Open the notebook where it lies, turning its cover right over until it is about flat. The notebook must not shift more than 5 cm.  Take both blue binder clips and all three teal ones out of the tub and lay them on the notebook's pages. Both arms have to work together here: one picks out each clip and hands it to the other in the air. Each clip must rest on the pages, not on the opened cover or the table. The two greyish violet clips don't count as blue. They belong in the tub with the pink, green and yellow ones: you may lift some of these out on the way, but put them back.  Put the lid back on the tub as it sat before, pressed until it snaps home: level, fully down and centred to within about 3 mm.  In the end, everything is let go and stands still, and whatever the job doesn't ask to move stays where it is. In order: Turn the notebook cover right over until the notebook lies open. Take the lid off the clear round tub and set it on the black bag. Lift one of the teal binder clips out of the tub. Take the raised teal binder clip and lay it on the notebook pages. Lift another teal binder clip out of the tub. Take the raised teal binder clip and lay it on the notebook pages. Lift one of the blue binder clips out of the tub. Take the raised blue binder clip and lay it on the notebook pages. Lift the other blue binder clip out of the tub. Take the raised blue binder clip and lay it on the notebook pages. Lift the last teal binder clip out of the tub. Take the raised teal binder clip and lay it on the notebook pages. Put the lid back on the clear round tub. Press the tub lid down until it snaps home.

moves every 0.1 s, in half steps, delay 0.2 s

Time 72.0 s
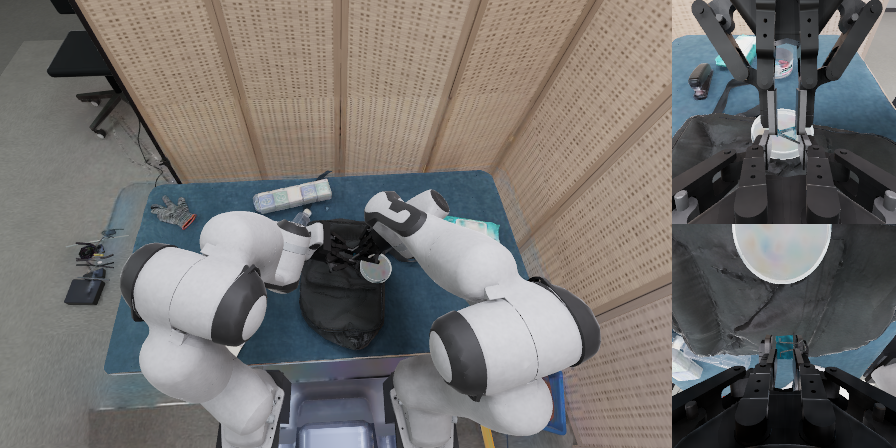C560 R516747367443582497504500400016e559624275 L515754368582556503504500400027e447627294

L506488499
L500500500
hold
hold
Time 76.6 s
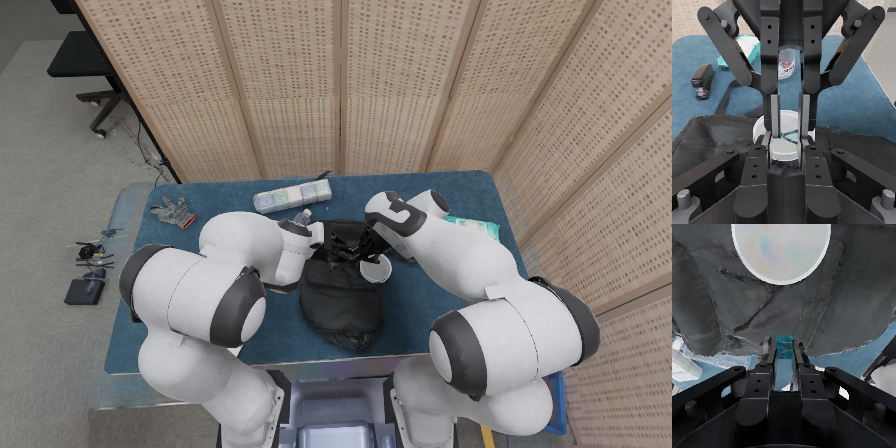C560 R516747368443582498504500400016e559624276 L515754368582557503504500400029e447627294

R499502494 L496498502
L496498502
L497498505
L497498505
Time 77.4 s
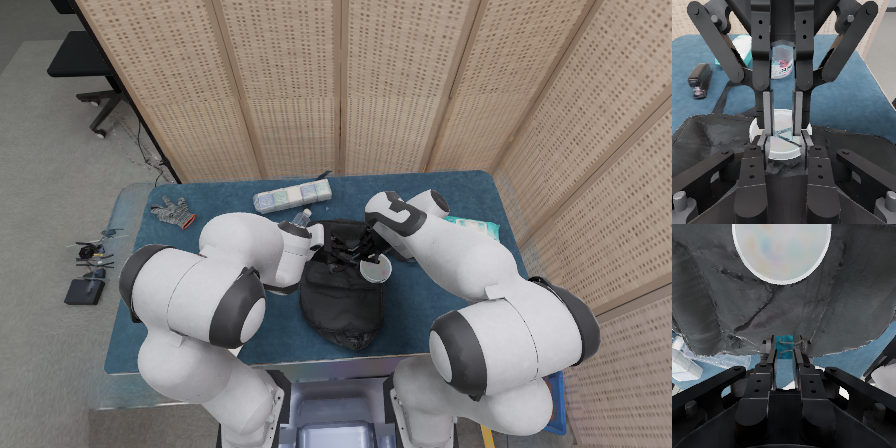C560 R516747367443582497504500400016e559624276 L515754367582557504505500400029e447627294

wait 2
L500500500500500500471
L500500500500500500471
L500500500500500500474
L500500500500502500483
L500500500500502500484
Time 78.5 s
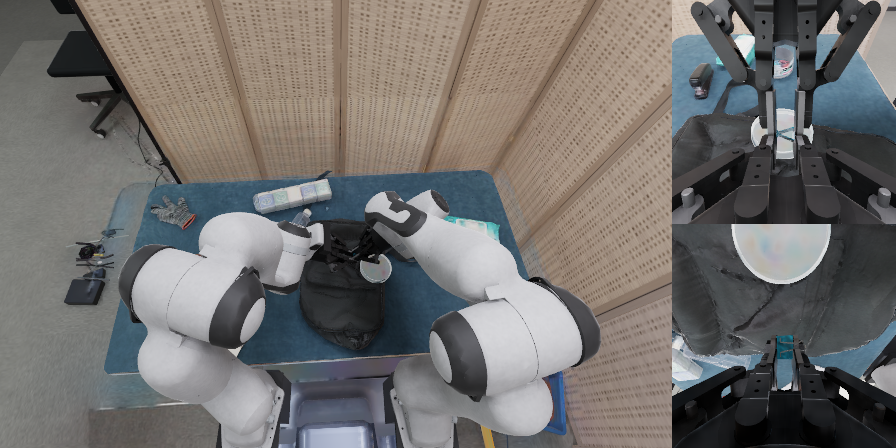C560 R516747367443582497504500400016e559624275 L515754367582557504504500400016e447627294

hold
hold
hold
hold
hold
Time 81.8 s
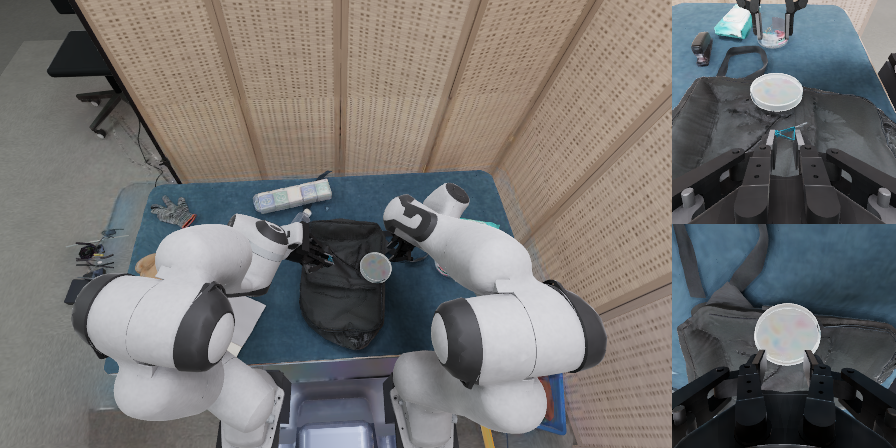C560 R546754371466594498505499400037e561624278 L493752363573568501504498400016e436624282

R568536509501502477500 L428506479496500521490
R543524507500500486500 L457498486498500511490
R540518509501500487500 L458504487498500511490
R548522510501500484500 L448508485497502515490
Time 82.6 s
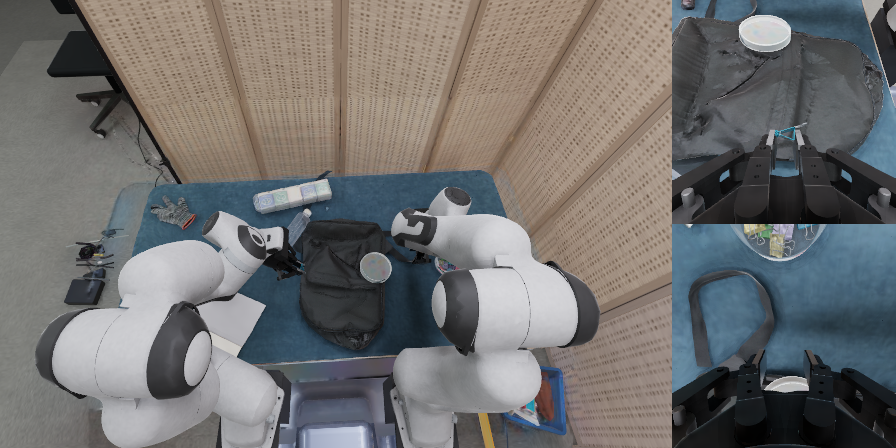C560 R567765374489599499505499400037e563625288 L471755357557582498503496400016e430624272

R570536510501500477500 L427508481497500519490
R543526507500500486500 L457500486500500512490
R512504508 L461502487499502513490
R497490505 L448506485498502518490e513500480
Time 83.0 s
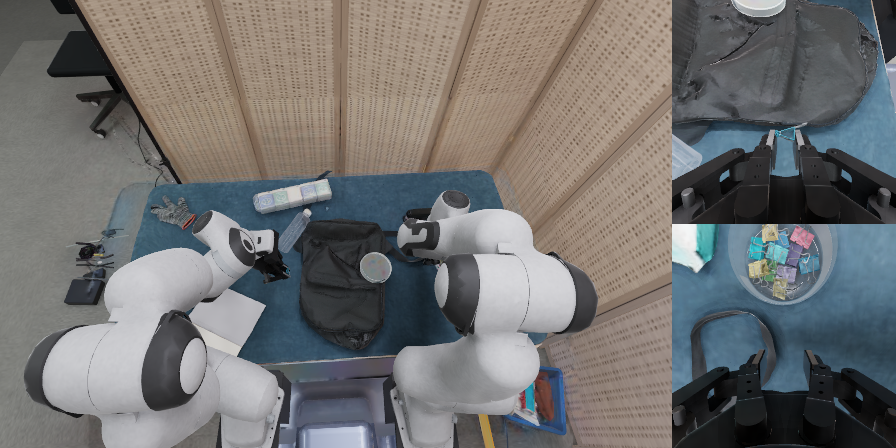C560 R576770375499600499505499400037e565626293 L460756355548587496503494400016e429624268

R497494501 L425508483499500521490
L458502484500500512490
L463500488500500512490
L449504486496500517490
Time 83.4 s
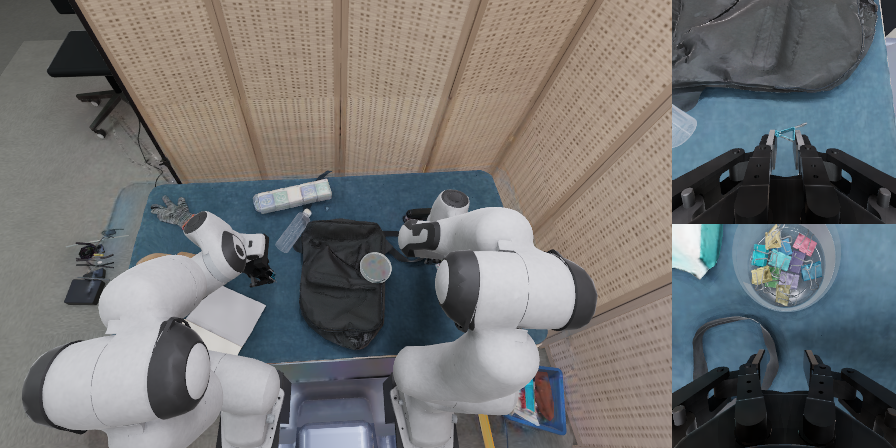C560 R577770376500600499505499400037e566626294 L448757352538593495503493400016e431624264

L424506482497500519490
L458502487500502512490
L462502489500502512490
L449506486498502518490
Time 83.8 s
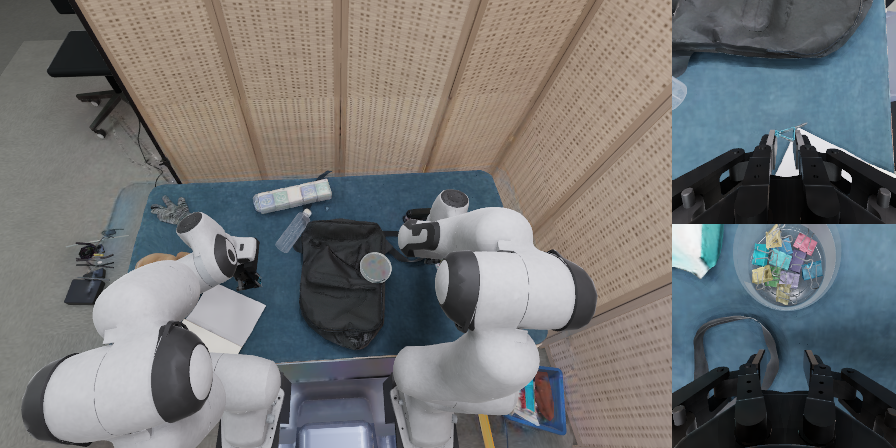C560 R577769376500600500505499400037e566626294 L437759349528596493503492400016e432624262

L425506483498500522490
L457504489500500512490
L460504491500500512490
L447506487501500517490
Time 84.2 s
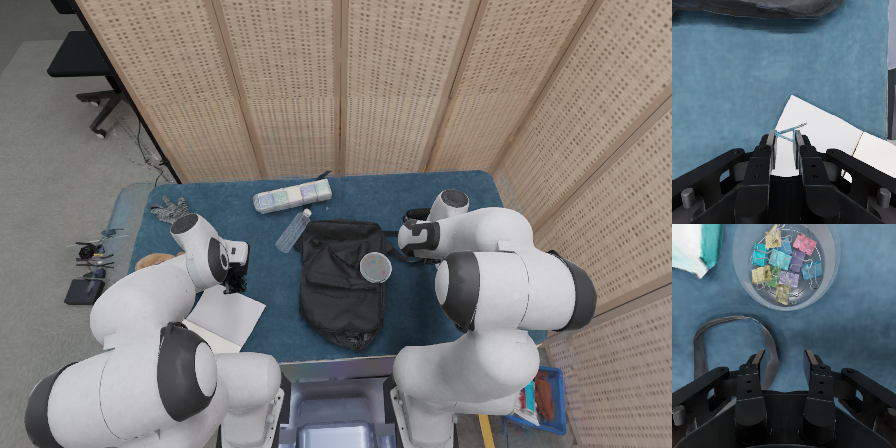C560 R577769376500600500505499400037e565626294 L426760346517598490503490401016e434624261

L425508483499500523490
L459504490499502513490
L464508493499502513490
L449516491498502518490
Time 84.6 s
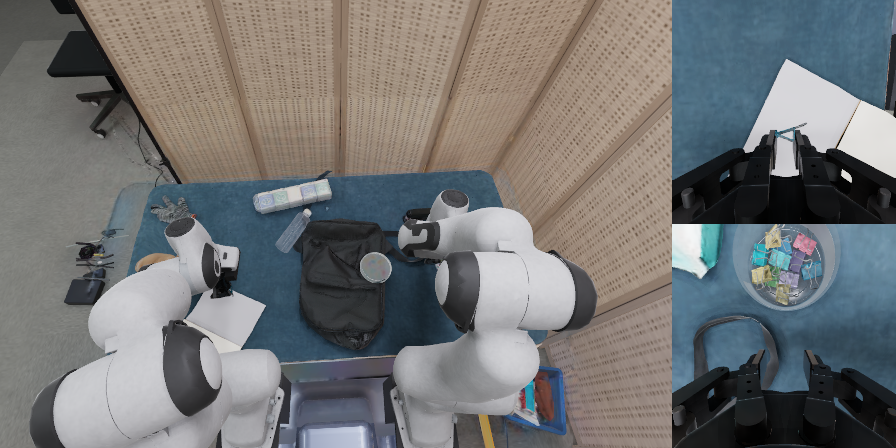C560 R577769376500600500505499400037e565626294 L415761343506599489503489401016e435624262

L429522485498500525490
L442538486500500519490
L458552492501502513490
L466556494500500507490
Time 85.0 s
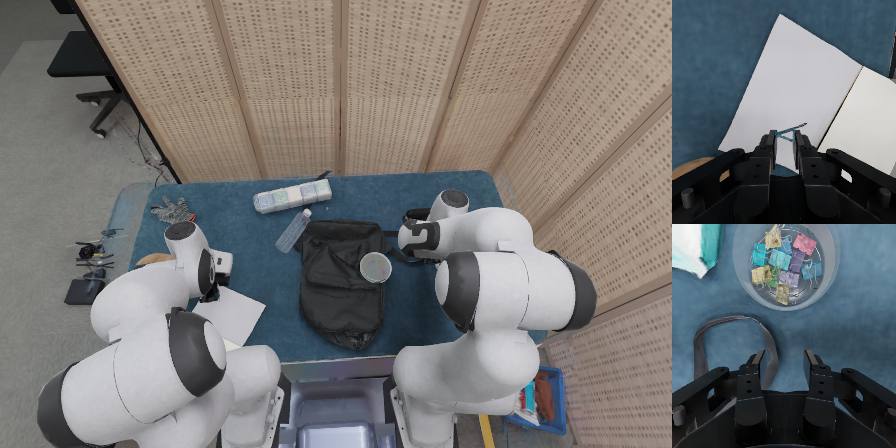C560 R577769376500600500505499400037e565626294 L403765340493599487504487401016e435624268

L478532500
L491522506
L500526504
L499536502
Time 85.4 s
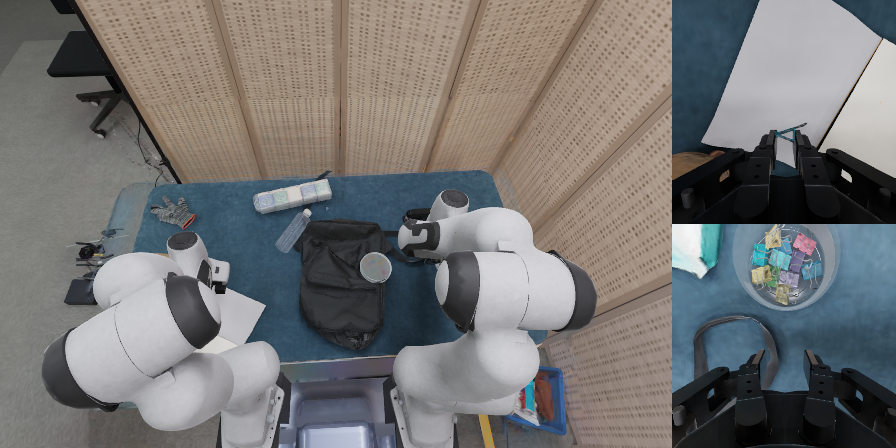C560 R577769376500600500505499400037e565626294 L398774339490599486505487401016e432624279

L498530503
L497518505
L498514503
L500514504
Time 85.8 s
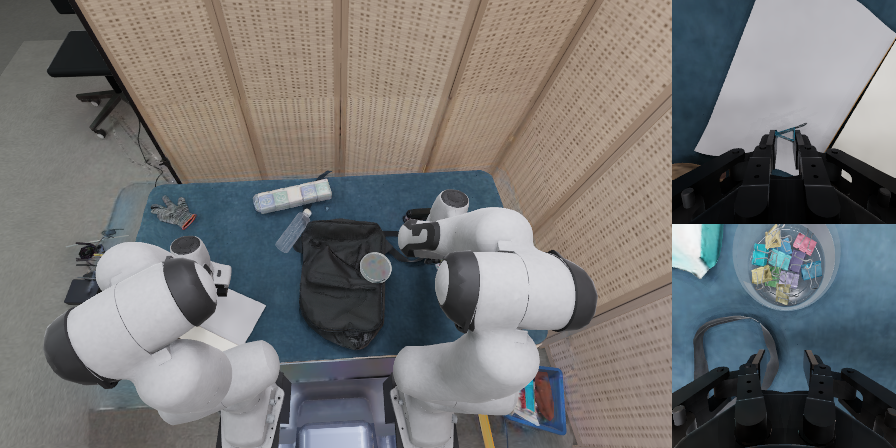C560 R577769376500600500505499400037e565626294 L398780339490599486504487401016e429625286

L500514504
L500514504
L498514503
L498508503
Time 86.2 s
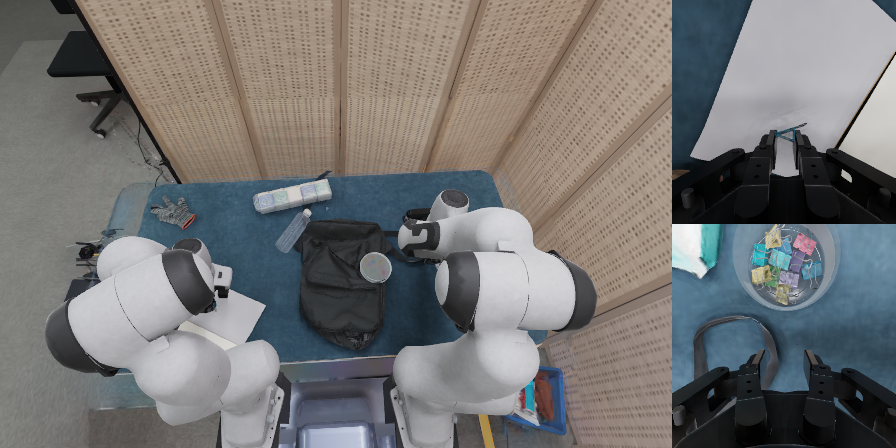C560 R577769376500600500505499400037e565626294 L398783339490599486504487401016e427626290

L500502504
L502498504
L502498504
L502498504
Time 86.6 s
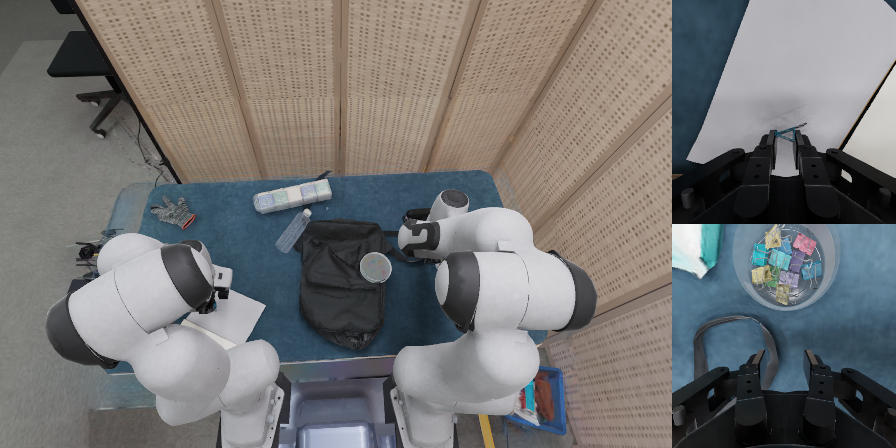C560 R577769376500600500505499400037e565626294 L397784339490599486505487401016e426626292

L502498504
hold
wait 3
R510500499499484502485 L500500500500500500518
R522500500499468502485 L500500500500500500518
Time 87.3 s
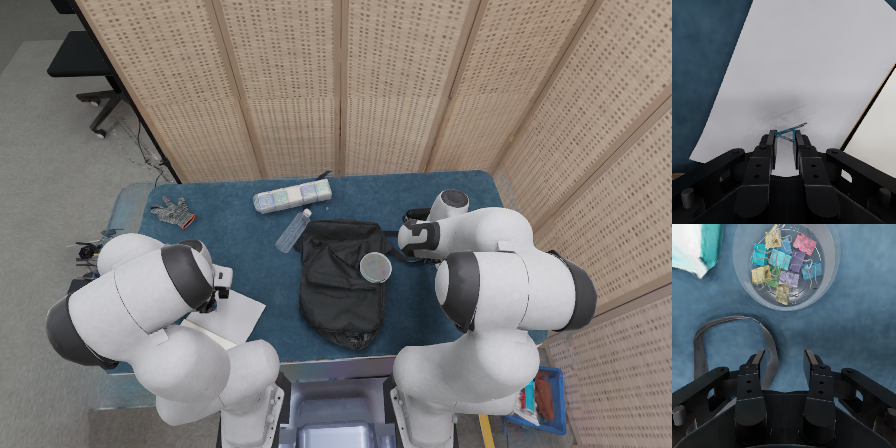C560 R577769376500600500505499400037e566626294 L398784339490599487505487401016e427626291

R528500501496464502488 L500500500500500500518
R526500505496464502500 L500500500500500500510
R523502505496464502500 L500488500
R526502505497464501500 L500476500
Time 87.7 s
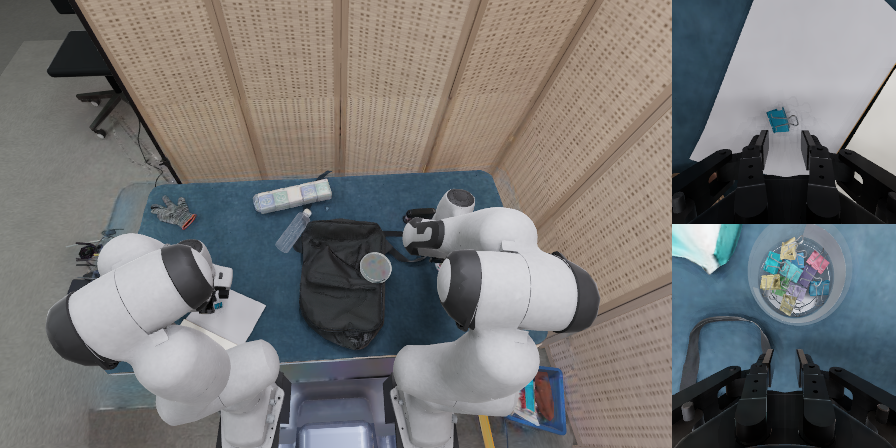C560 R581769376500600498530498405022e567626294 L398784339490599487505487401034e427626290

R525504502497466501500 L501450498
R522502502497468501500 L502432497
R515502503497478501500 L502448497
R519502503497476501500 L502456497
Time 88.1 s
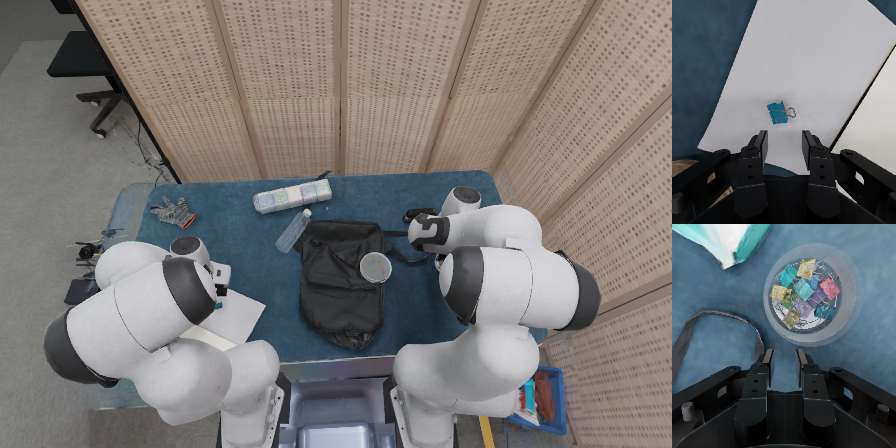C560 R586769376500600496554497416022e568627295 L397775340489599487505488401034e431624282

R521502504497468501500 L503458499
R527502503496464502500 L502464501
R528502504496464502500 L501484498
R526502505496464502500 L502508497
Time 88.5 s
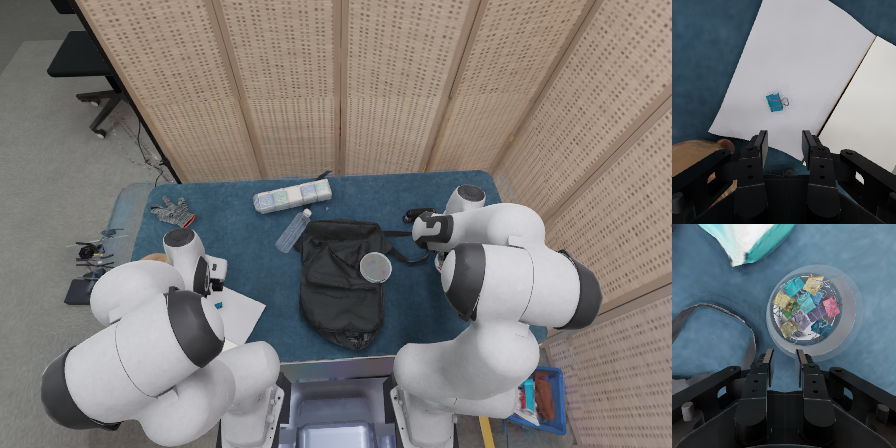C560 R590769377501600495571495430022e569627296 L397765340489599488505488401034e435624271

R527502503497464501500 L501506503
R525502502497464501500
R525502502497464501500
R527502503494464501500
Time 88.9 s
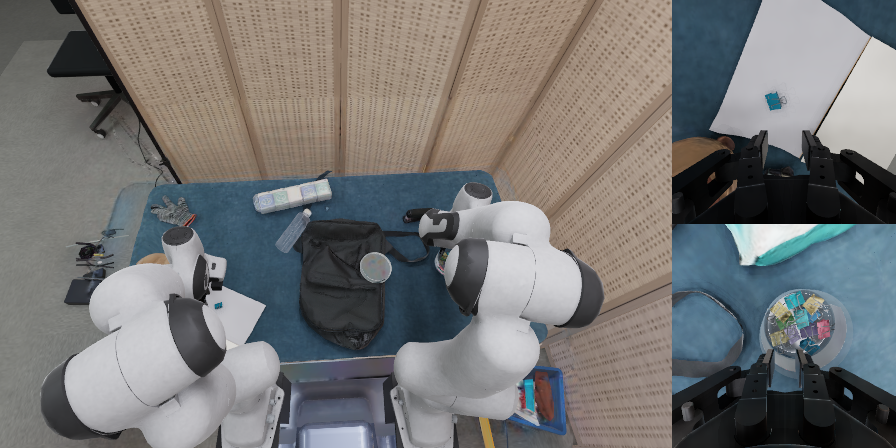C560 R595769377502600493587495452022e570628298 L398766339489599487505488401034e436624269

R528502504494464501500
R526508505497464501500
R522514502497464501500
R516532498499478502500
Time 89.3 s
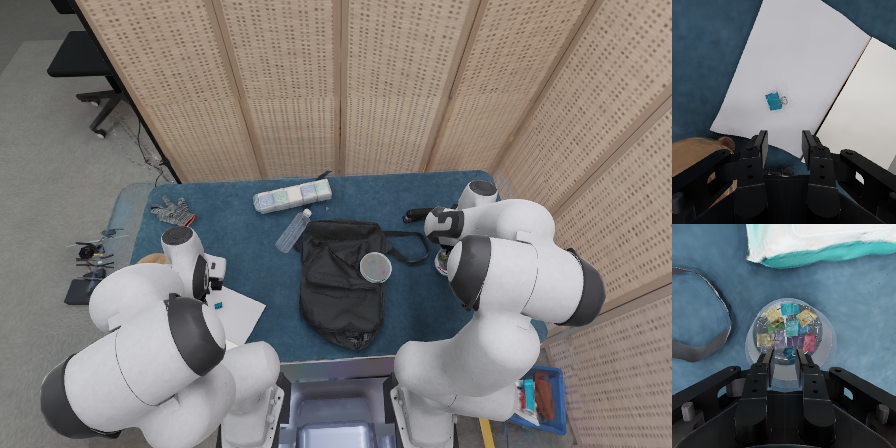C560 R600769377504600491597494478022e572629300 L398766339490599487505487401034e436624269

R508538498
R504540500
R502530501
R503522502
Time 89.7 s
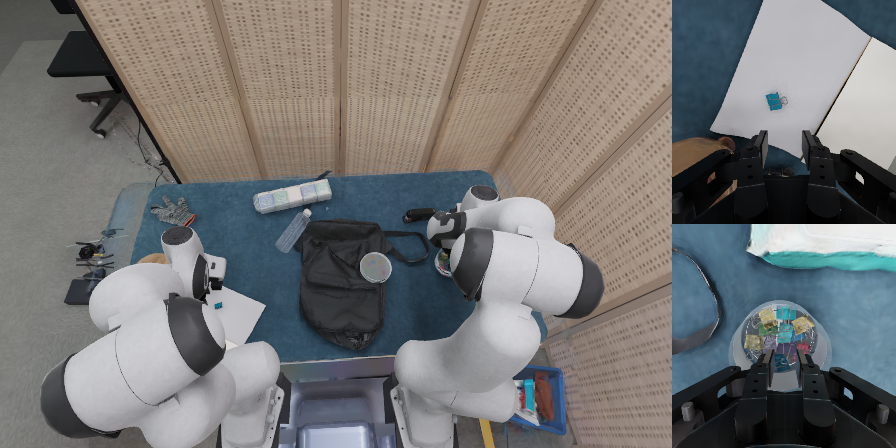C560 R602776377504600491599495487022e574631304 L398766339490599487505487401034e436624269

R504518500
R504518500
R504516500
R502516501
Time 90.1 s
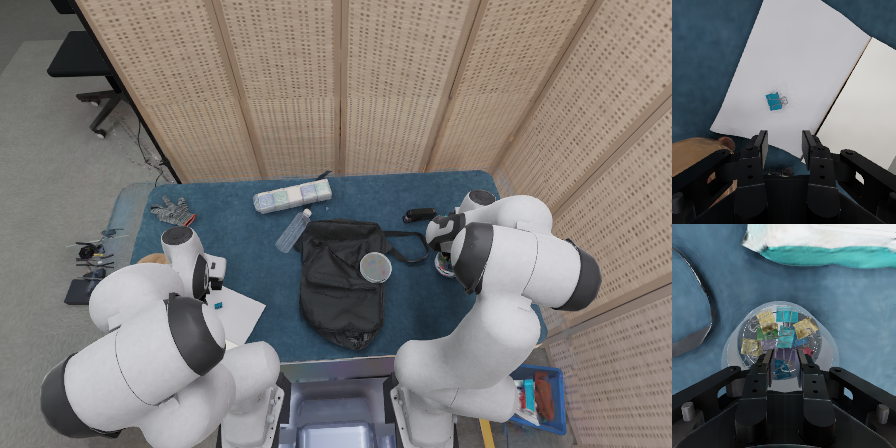C560 R602780376504600491599495487022e575632307 L398766339490599487505487401034e436624269

R502518501
R502512501
R503506502
R503500502
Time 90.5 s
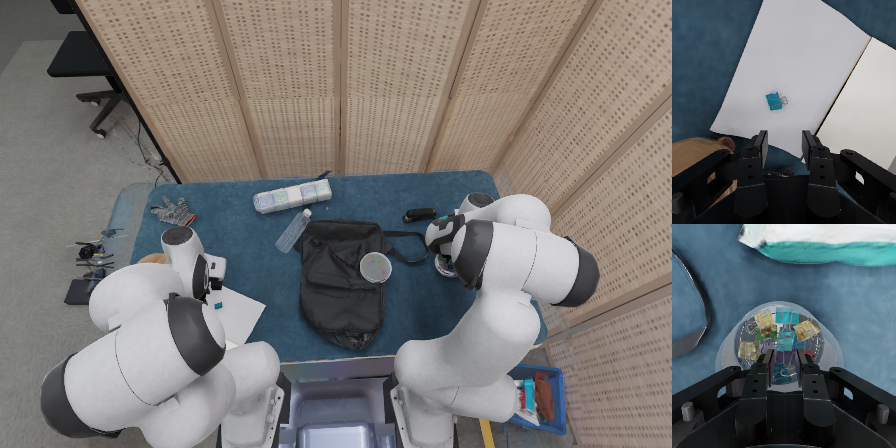C560 R602782376504600491599495487022e576633308 L398767339490599487505487401034e436624269

hold
hold
hold
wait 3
R501506503
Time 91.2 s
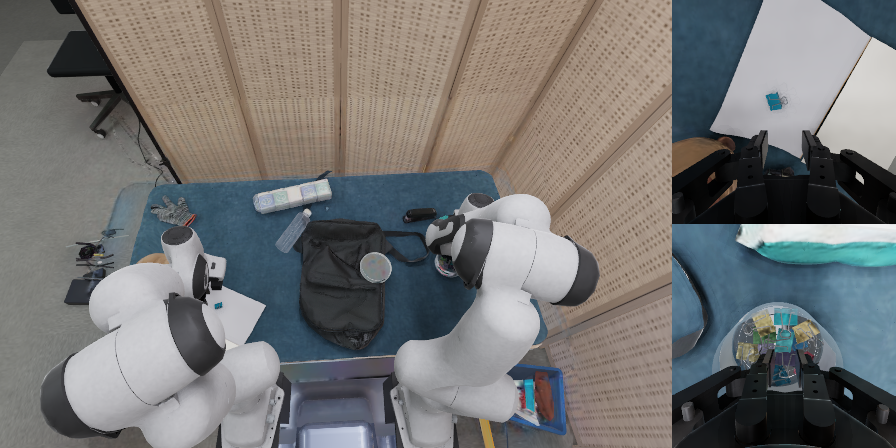C560 R603782376504600491599495487022e576633309 L398767339490599487505487401034e436624269

R501508503
R501510503
R502508501
R500508500
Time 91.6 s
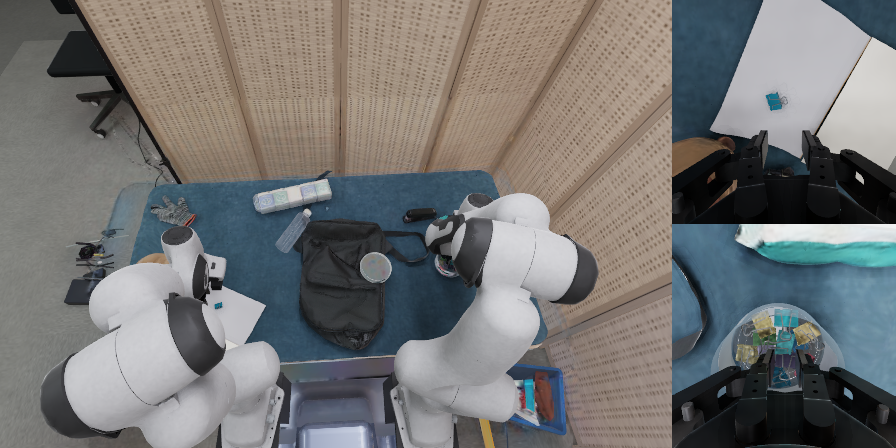C560 R603784376504600491599495487022e577634310 L398767339490599487505487401034e436624269

R500510500
R500510500
R502510501
R502506501
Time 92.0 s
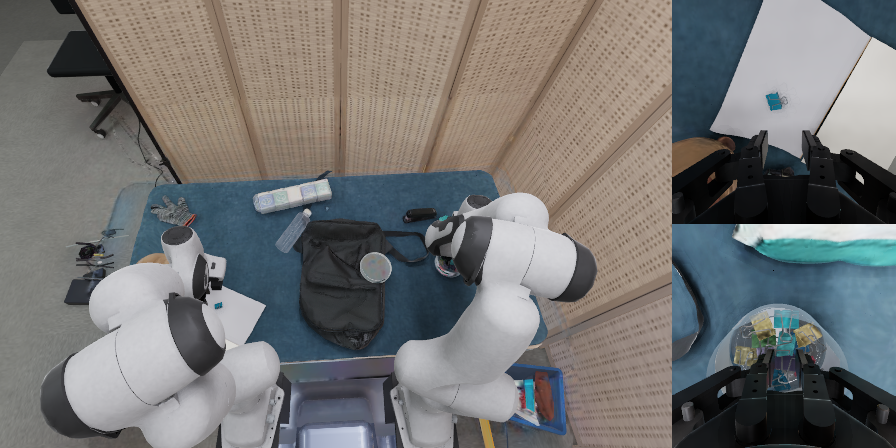C560 R603785376504600491599495487022e577635311 L398767339490599487505487401034e436624269

R500500500
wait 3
R500502500500500500489
R500502500500500500489
R500502500500500500493
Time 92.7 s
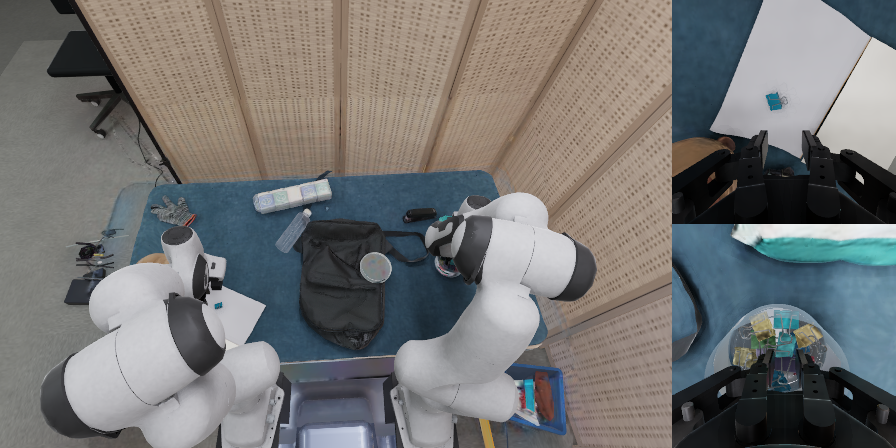C560 R603785376504600491599495487018e577635311 L398767339490599487505487401034e436624269

R501504498500500500495
R501504498500500500495
R501502498500500500495
R501502498
R499502497
R499502497
R499502497
R499472502 L523496505502500494491
R498442503 L547492512503500488491
R496418507 L562490514503500485494
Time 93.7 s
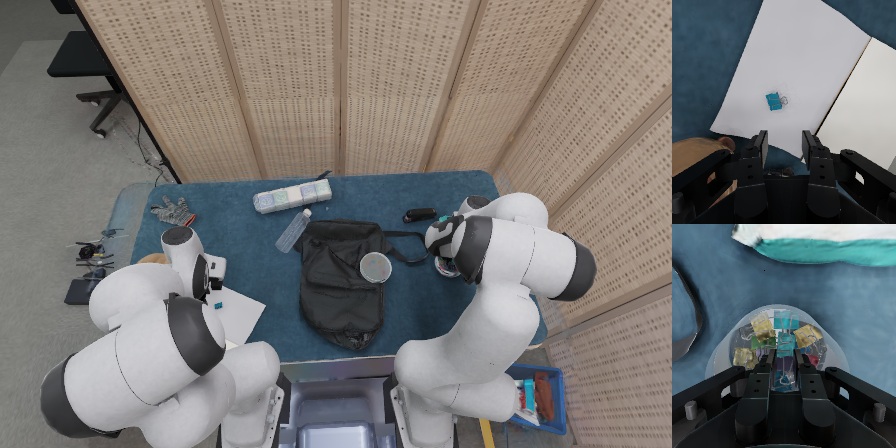C560 R603785376504600491599495487016e576634309 L399767340491599487504488401031e436624268

R493448503 L534492506501500491500
R484460499498502503490 L534494506500498488500
R477452502498506503490 L548490510501498484500
R473432504498506503490 L560488515502500482500
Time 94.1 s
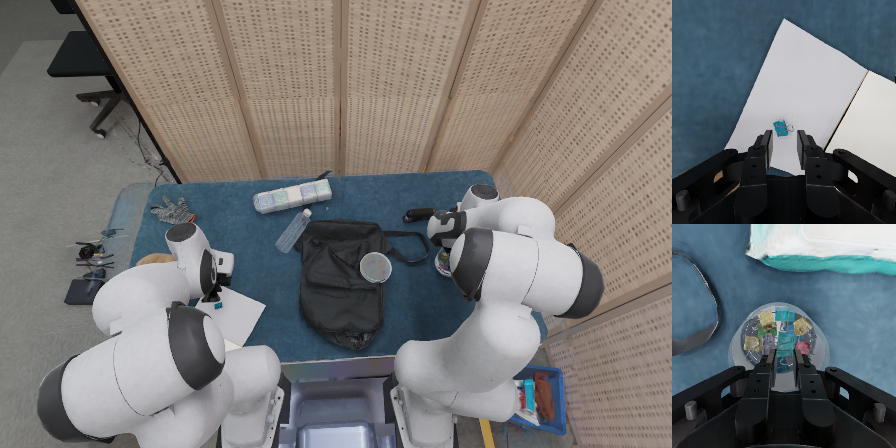C560 R602774377504599491599495487016e573629301 L408765342500599489504489401025e435624266

R461448498496514507490 L560488515504500483500
R449476493493524510490 L562490514503498481500
R456488498495520508490 L555490512503498485500
R453482498496520507490 L553488513503500485500
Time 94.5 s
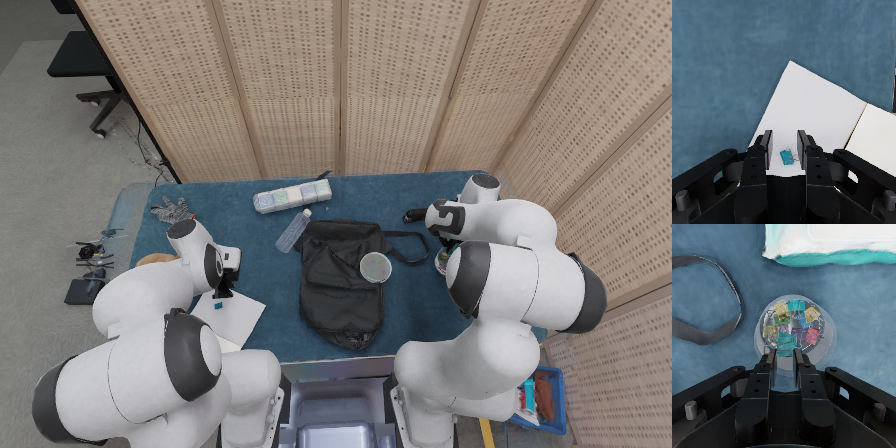C560 R595764377499599488597498475016e570627296 L421763345513599491503490401025e434624265

R446482491495524508490 L558488514502498482500
R448486492495518508490 L556490513501500484500
R448486495495520508490 L555490514503500485500
R447484494495526508490 L560490515502498482500
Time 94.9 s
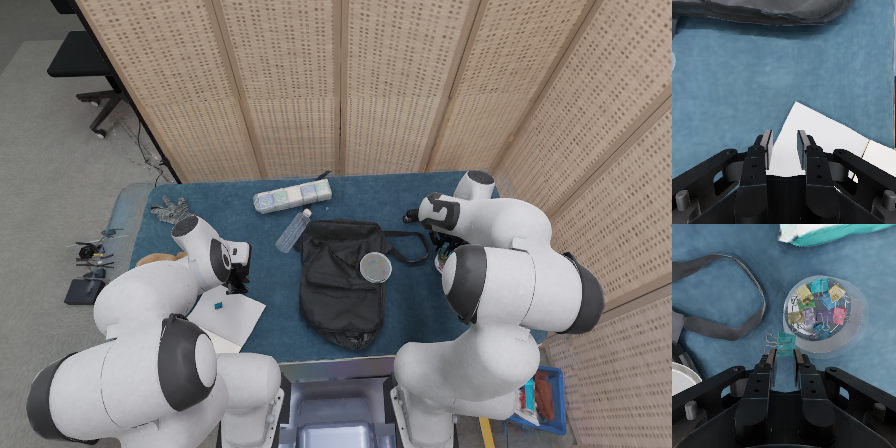C560 R586762376493599485593501463016e568627294 L431762348523597492503491400025e433624264

R451484495495518508490 L555492512503498485500
R447484494495518508490 L553492513503500485500
R445486493493526510490 L558490516503498481500
R451486495496520507490 L552492515501500484500
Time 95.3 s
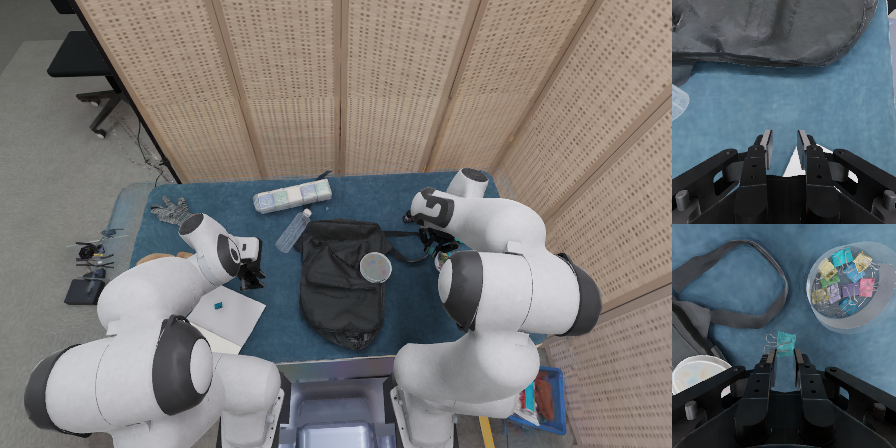C560 R576760374484597482584504446016e566626292 L444759351534594494503493400025e431624265

R447484494496518507490 L552492515501500487500
R442484491495524508490 L558490516504498483500
R449486493496520509490 L556490513504498483500
R449484493496520507490 L553494513503500485500
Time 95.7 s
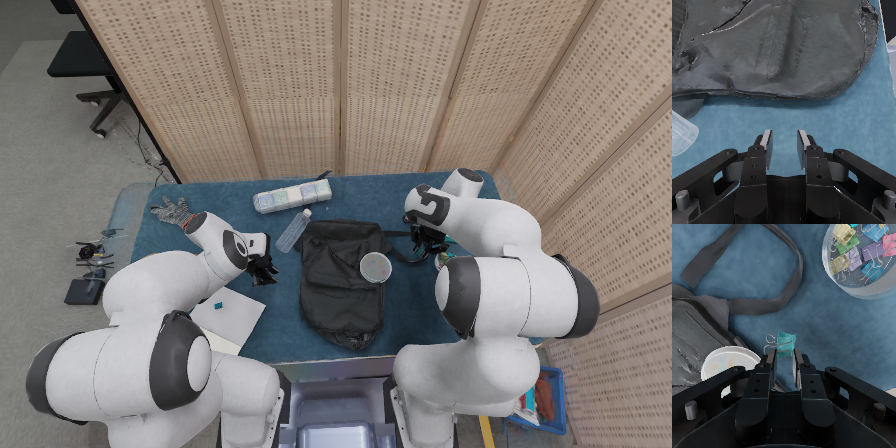C560 R565758373476595482573506432016e565625290 L456757355546589496503495400025e430624268

R445484493493524510490 L557492518502500482500
R449486493495518508490 L555492514501500484500
R449486493497520508490 L552494515503498485500
R445484493495524508490 L557488515505498482500
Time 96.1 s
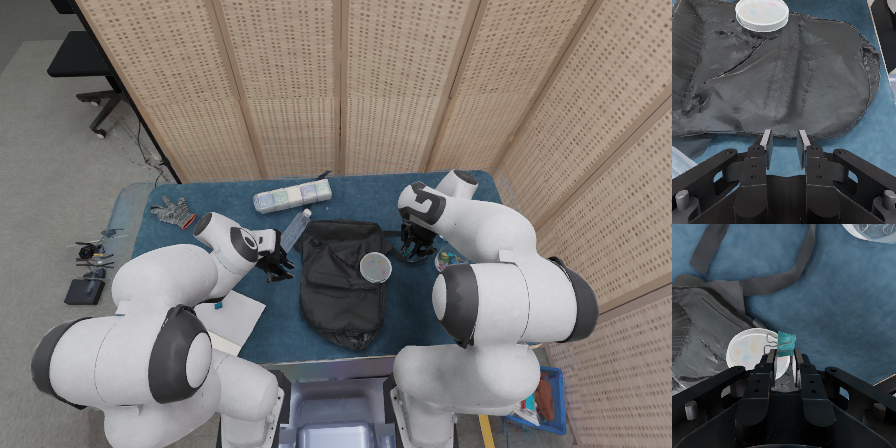C560 R554755372468593482562506422016e563625288 L468756358556583497502495400025e431624272

R448486492497518508490 L555490512503500485500
R447486494496520507490 L553494513500500486500
R445486493493526510490 L560490518502498482500
R451486495496518509490 L554492516504498483500
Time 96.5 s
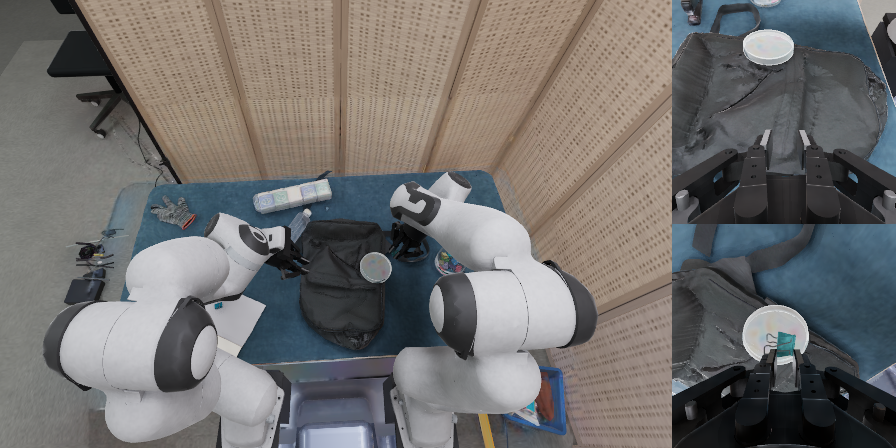C560 R545754371461591485548506412016e561624285 L479754360565576500503497400025e432624277

R448484495497518508490 L553494513503500485500
R444484495495526508490 L560490515503500481500
R448486492497520508490 L555492514503500485500
R449488493497518508490 L552502512503498488500
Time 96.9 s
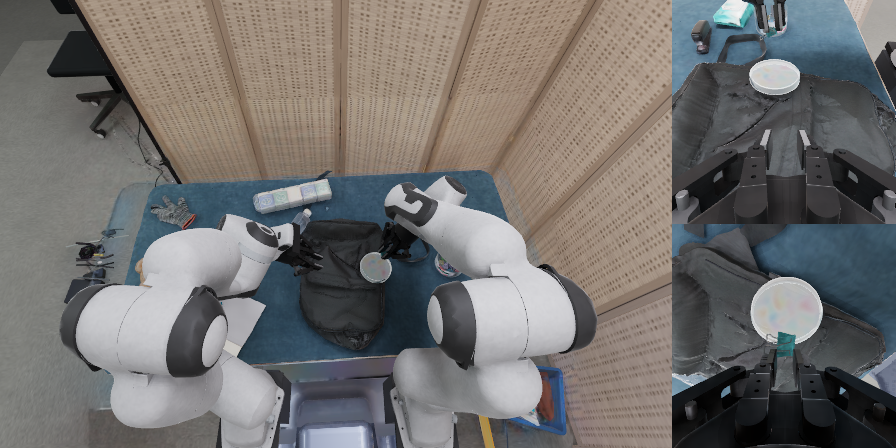C560 R534751370453587488532504405016e560624282 L491751364575567502504498400025e435624282

R453486496495522508490 L550500511503498488500
R451486495496518507490 L553500510501500487500
R469490497501510503490 L532502506
R476492496500508504490 L523502505
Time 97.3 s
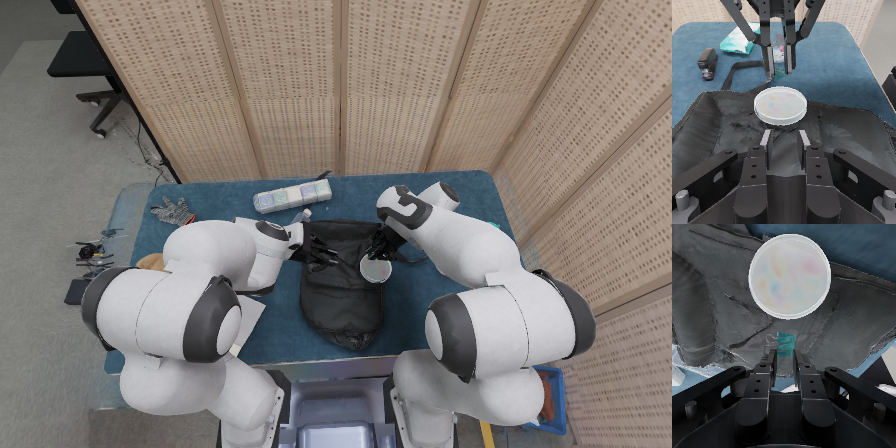C560 R525749368448585492518502402016e559624279 L502752366580560503504500400025e439625287

R478492498498510506490 L522504500
R473490497500510504490 L528508501501500498500
R476492496499508502490 L522508502
R481492497499506502490 L515506503
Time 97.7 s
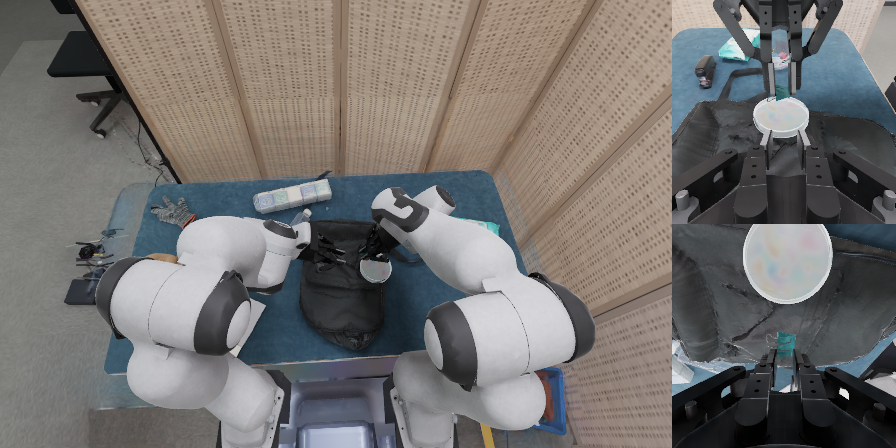C560 R521749368445583495511501401016e558624278 L507753367581559503504500400025e442625290

R484494499500504504490 L514502500
R484492499501506503490 L516504501501500498500
R482494498501506503490 L516504501
R482492498 L513504501
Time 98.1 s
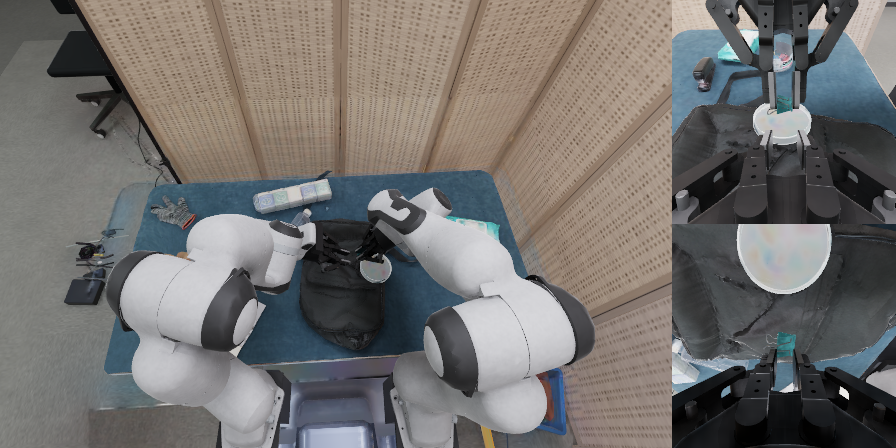C560 R518748368444583496506500400016e558624276 L510754367581558504504500400025e444626292

R489494498 L509500501
R496494500
R496494500
R496496500
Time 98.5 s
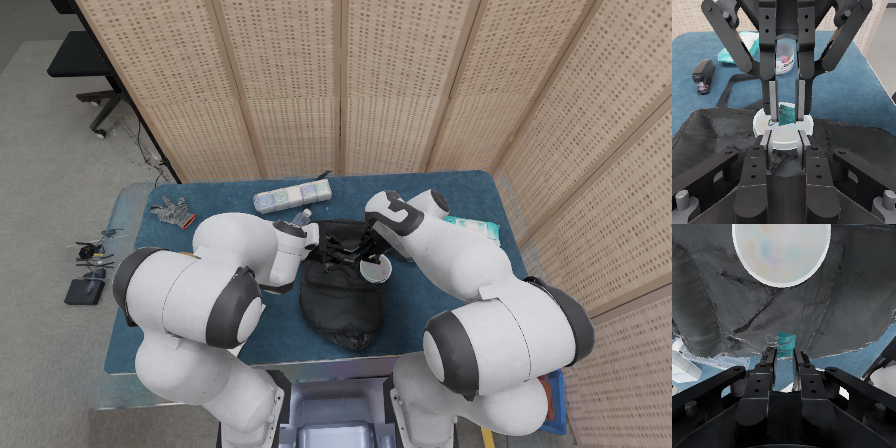C560 R516748367443582497505500400016e557624275 L511754368581558504504500400025e445626293

R496496500
R497496498
R498498499
hold
hold
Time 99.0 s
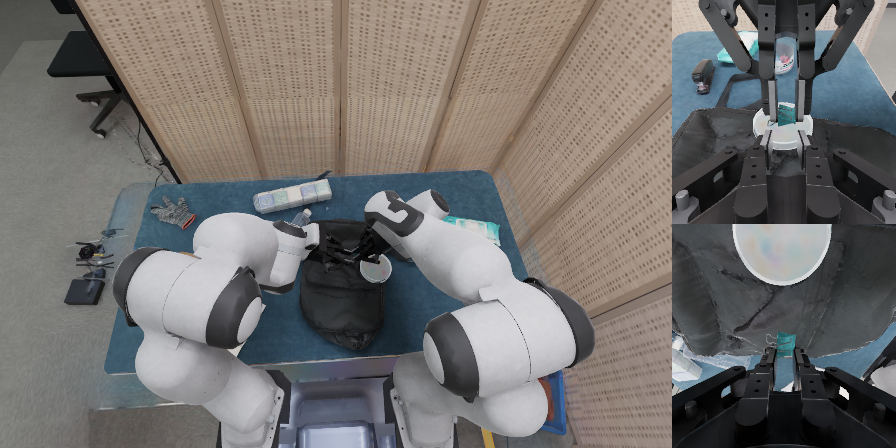C560 R516747367443582497505500400016e557624275 L511754367581558504504500400025e445626293

hold
L504496498
L507492497
L507490497
L507490497
L504496498
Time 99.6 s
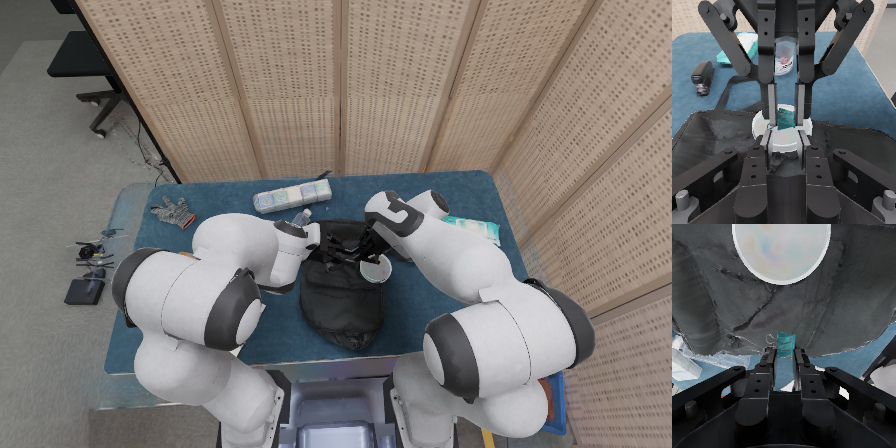C560 R516747367443582497505500400016e557624275 L512753367582558504504500400025e445626292

hold
hold
hold
L502496501
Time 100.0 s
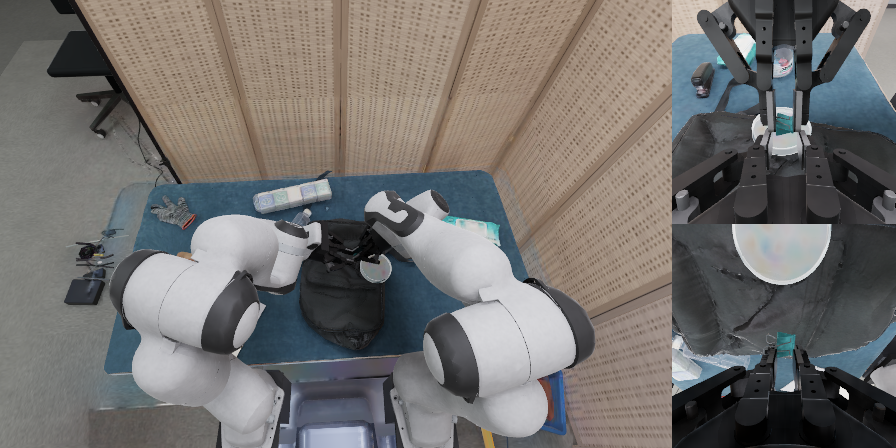C560 R516747367443582497505500400016e557624275 L513752367582558504504500400025e445626291

L504494500
L504492500
L506492499
L508488498
L500500500
L500500500500500500500
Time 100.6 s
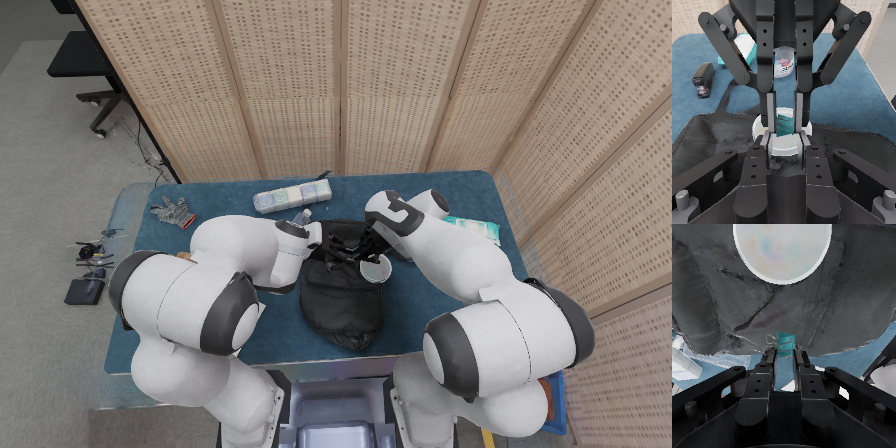C560 R516747367443582497505500400016e557624275 L513752367581558504505500400025e445626291

hold
hold
hold
L502500501500500500475
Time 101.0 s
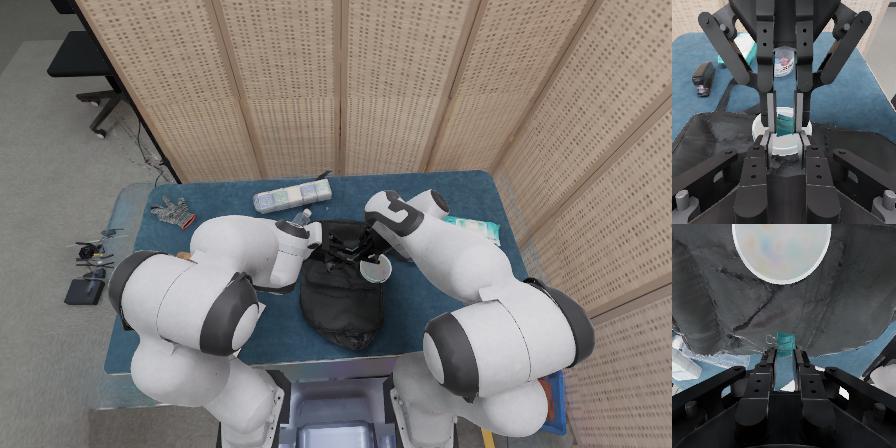C560 R516747367443582497505500400016e557624275 L513752367581559504505500400025e445626291

L500500500500500500475
L500500500500500500478
L500500500500500500485
L500500500500500500485
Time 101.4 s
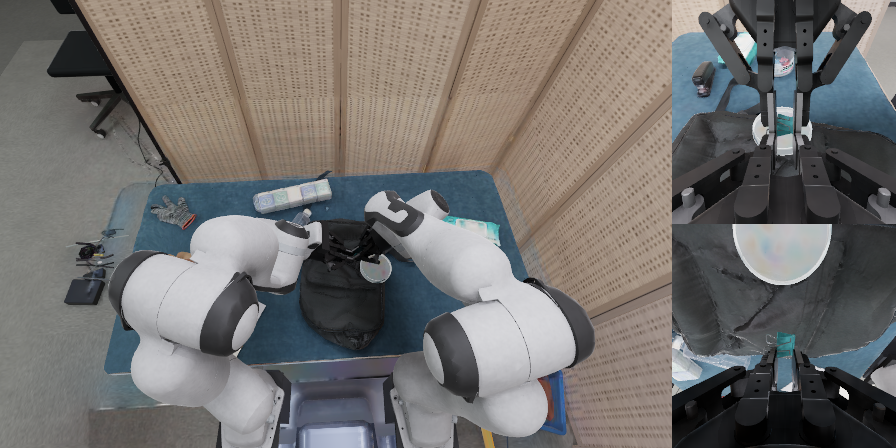C560 R516747367443582497505500400016e557624275 L513752367581559504505500400016e445626291

L500500500500500500485
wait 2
R500498500499502502521
R500498500499502502521
R500498500499500502520
R501500503500500500512
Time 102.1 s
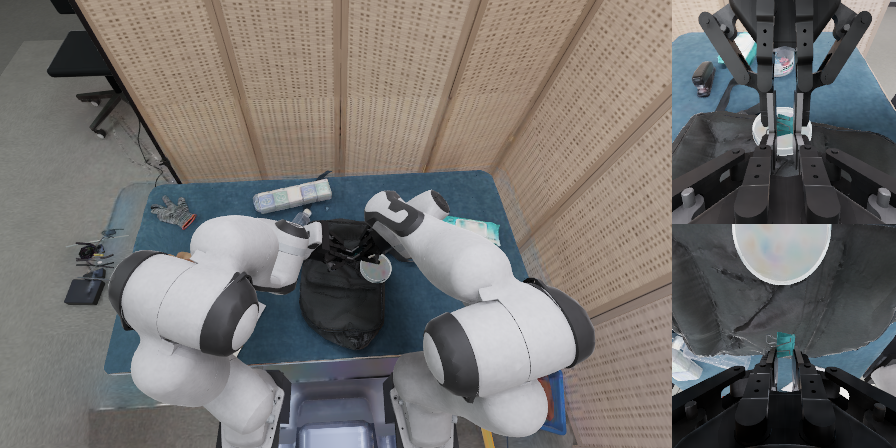C560 R516747367443582497504500400025e557624275 L513752367581559504505500400016e445626291

hold
hold
hold
hold
